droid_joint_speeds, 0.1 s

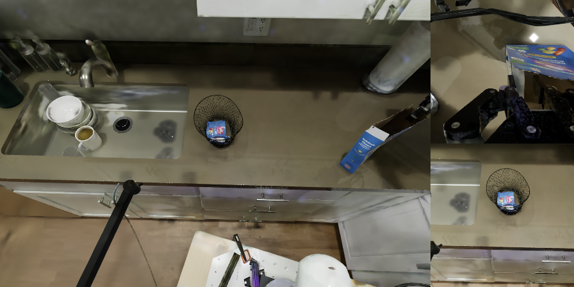R joints 101 -53 -94 -88 -52 92 -47, 612 -236 227, 1 0 -100, -82 57 -1, 29. Camera 41 236 813, 45 14 -88, 29 -96 0

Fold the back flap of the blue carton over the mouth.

[-0.45, 0.10, 0.34, -0.53, -0.12, 0.27, 0.20, 0.67]
